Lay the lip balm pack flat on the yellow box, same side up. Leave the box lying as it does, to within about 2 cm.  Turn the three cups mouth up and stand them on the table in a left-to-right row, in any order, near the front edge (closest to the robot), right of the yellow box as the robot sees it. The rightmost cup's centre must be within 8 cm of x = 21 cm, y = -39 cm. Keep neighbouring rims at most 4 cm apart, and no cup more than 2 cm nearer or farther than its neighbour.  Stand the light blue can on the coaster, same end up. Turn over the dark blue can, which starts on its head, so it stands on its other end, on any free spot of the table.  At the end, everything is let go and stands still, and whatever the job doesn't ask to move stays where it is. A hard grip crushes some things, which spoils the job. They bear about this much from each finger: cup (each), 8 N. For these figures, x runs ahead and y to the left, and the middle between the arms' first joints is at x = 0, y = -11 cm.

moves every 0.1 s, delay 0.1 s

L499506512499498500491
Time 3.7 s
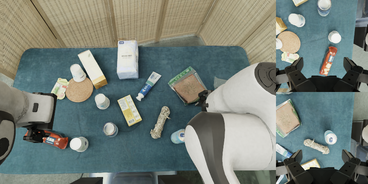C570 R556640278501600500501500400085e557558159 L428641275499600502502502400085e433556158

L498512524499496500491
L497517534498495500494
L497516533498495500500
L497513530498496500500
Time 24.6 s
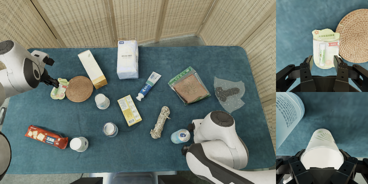C570 R570705247503594465600500506070e577552199 L391701332501600500595499469045e422568243

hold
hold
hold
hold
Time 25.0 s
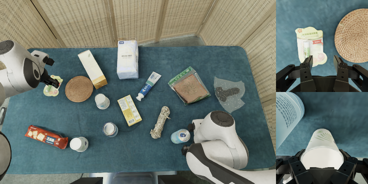C570 R571705247502594465600500506070e577552199 L391701332501600500595499469045e422568243

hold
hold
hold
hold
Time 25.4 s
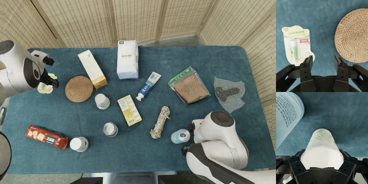C570 R571705247502594465600500506070e577552199 L391701332501600500595499469045e421568243

R500500500500500500510 L496500502500508501540
R500499500500500500510 L492501503500516501540
R500499500500500500507 L490501504500518500537
L490502503500518499528
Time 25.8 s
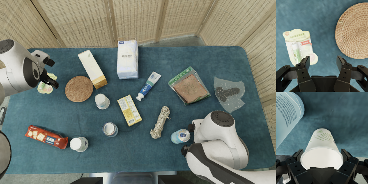C570 R571705247502594465600500506080e578552196 L388701333500600500588500452066e420569244

R500485503 L493501503500516499519
R499471505 L495501503500513499511
R500461507 L495501503500512500500
R502473504 L493501504500515500500
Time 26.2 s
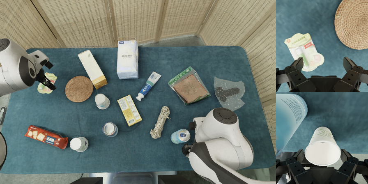C570 R570695248501594466600501506080e582554188 L385702334500600499575500434085e418570245

R500487502 L492501504500518500500
R499493502e506504493 L492501504500519499500
R498491502e508505490 L492501503500519499500
R499490502 L492501504500518499500
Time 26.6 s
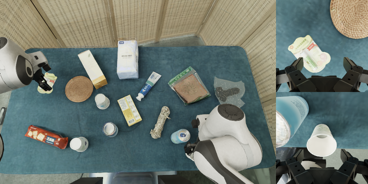C570 R570691249502594465600500506080e586556179 L382702335500600499554499416085e415571245

R500491501 L491501504500518500500
R500492501 L492501504500519500500
R500490502 L492501504500519499500
R499490502 L492501504501518499500
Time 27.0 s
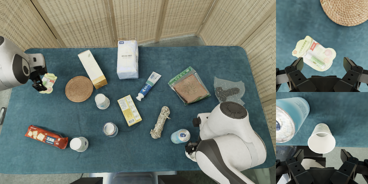C570 R571688250503594465600500506080e588558176 L378702337499600499528499404085e412572246

R499490502 L491501504501518499500
R499491501 L492501504500519500500
R499491501 L492501505500519500500
R499494501 L495501503500510499500
